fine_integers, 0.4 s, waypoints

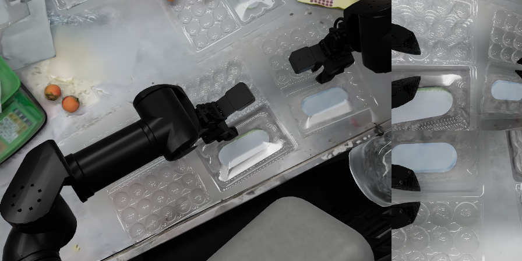R 403 -424 27, 0 0 -100, 100 -3 0, 17. L 371 -135 57, 5 -46 -89, -99 -13 0, 37. Camera 201 32 1025, 18 -8 -98, -40 -92 0
40285,-42367,2677,22490,21929,-30,1736,37086,-13545,5668,20864,-18381,5029,3716

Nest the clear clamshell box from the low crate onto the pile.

40423,-42357,7613,22482,21932,-30,0,36968,-13562,10309,20830,-18384,4986,3798
